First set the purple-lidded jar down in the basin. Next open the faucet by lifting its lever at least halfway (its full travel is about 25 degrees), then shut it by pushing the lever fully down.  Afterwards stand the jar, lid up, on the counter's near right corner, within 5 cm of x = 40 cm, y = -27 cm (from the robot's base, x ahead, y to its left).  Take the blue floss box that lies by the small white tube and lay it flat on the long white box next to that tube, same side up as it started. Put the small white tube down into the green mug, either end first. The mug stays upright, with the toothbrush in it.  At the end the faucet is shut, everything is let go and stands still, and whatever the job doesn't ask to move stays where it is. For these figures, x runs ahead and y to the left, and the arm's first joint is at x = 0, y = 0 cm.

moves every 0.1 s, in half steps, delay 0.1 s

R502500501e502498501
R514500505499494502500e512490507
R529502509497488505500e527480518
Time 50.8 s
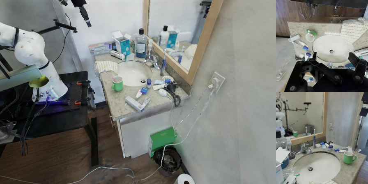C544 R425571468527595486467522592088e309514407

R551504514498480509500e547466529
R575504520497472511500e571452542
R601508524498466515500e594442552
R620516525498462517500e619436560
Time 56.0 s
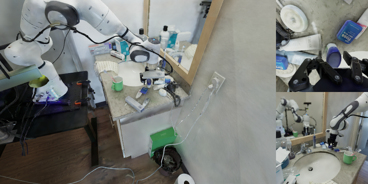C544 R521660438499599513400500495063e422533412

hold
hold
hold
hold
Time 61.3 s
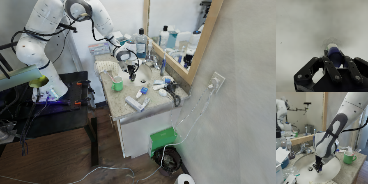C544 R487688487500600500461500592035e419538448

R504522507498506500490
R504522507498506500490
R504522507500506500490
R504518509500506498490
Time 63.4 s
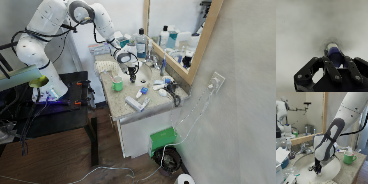C544 R488693488501600500464500593035e420542451

R496502499500500502525
R500498502500500500519
R505494503501500498510
R507490504
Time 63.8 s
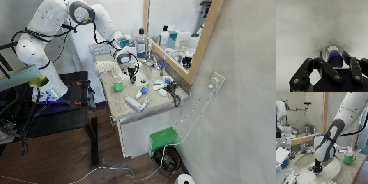C544 R487695487499600499464500593060e420543451

R507490502
R505492503
R502492501
R502494500
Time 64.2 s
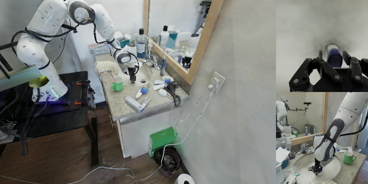C544 R488694488500600500464500593060e420543451

R500494500
R500494500
R498496499
R497498497
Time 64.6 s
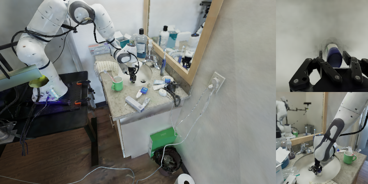C544 R488694488500600500464500593060e420543451

R495498497
R495500497
R495500497
R495500497
R497498497
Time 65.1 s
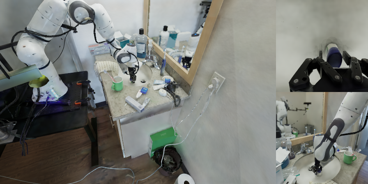C544 R488694488501600500464500593060e420542451

hold
hold
hold
R500472500
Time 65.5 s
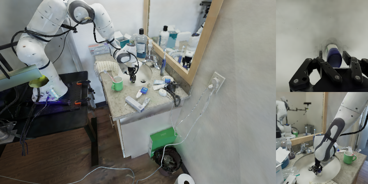C544 R488693488501600500464500593060e420542451

R500446500
R502404500501500498500
R500374500502500493500
R498354499503500489500
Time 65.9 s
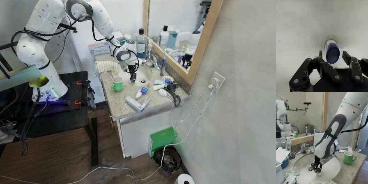C544 R490686489503600501464500593060e417537449

R495346497505500486500
R498346499506502482500
R500350500505502480500
R519358510507502478500
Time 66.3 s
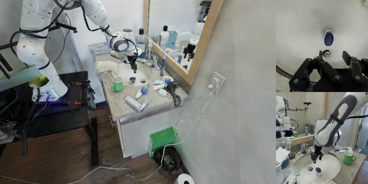C544 R492663490512599506464499593060e408524445

R537366517507500478500
R556398525505500478500
R570428530503500481500
R577452534501500481500
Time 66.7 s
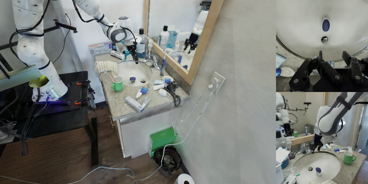C544 R497643493523597511465498594060e399515441

R589476539502500483500
R593492540500500484500
R592508538500500485500
R586518536498498486500
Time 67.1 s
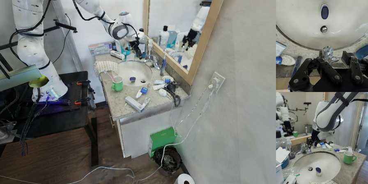C544 R506636497530594514466497594060e399515442

R572520531497498488500
R565520527496498493500
R560518524495498495500
R555514521495498495500
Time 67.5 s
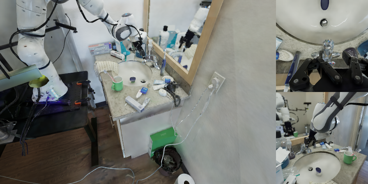C544 R512637500534593515466497594060e403519444

R550516518495498497500
R548516517493498498500
R545516515493498498500
R545516513494498500500
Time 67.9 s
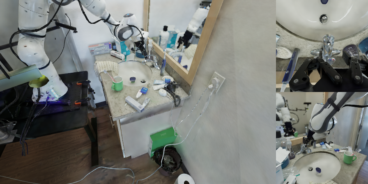C544 R516637502535592515466497594060e405521445

R538516511494498500500
R533516508494498500500
R526516506492498500500
R524516504492498502500
